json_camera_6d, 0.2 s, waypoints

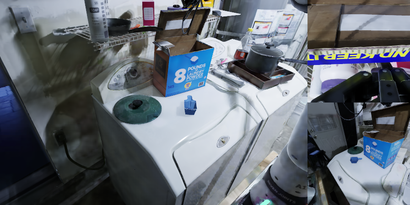R 153 -472 903, -31 30 90, -88 26 -39, 0. Camera 563, 2 -81 -58
{"arm": {"position": [0.153, -0.472, 0.903], "rotation": [0.351, 0.917, -0.190, -0.885, 0.258, -0.389], "gripper": 0.000}}

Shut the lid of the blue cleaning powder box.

{"arm": {"position": [0.174, -0.420, 0.884], "rotation": [0.377, 0.889, -0.259, -0.886, 0.263, -0.383], "gripper": 0.000}}
